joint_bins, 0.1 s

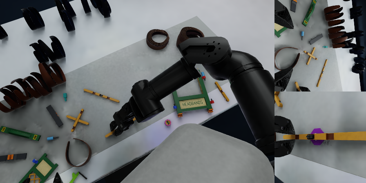R joints -86 -19 124 -99 114 -26 -6, 332 73 27, -4 50 -87, -100 -9 0, 12. L joints 57 8 49 -160 28 48 -33, 267 336 225, 78 -23 -59, -28 -96 0, 92. Camera 165 21 872, 34 -17 -93, -44 -90 0

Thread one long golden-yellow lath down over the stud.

131 129 123 128 116 121 140 0 128 128 128 128 128 128 128 255
